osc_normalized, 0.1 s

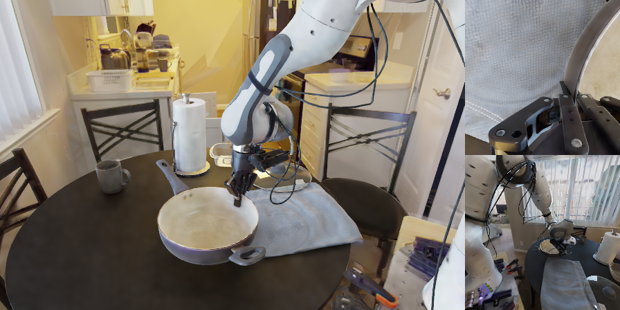R 554 -65 100, 4 14 -99, 8 99 14, 5. Camera 135 564 600, 52 -75 -42, -82 -57 -1

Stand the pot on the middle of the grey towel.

[0.028, -0.056, 0.000, -0.001, -0.002, 0.116, 1.00]
